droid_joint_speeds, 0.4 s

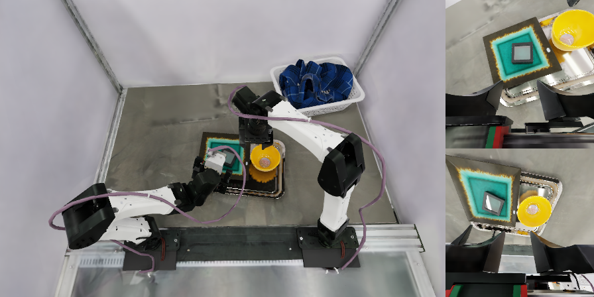R joints 41 107 100 -70 9 39, 294 -67 160, 27 3 -96, 0 -100 -3, 59. L joints -62 72 26 9 -35 -16, 226 78 80, 82 -31 -49, -40 -91 -10, 82. Camera -167 7 938, 50 4 -86, -1 -100 -5

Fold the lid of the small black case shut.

[-0.01, 0.01, 0.01, 0.00, -0.02, -0.01, 0.31, 0.01, 0.02, -0.02, -0.02, 0.02, 0.03, 0.04]
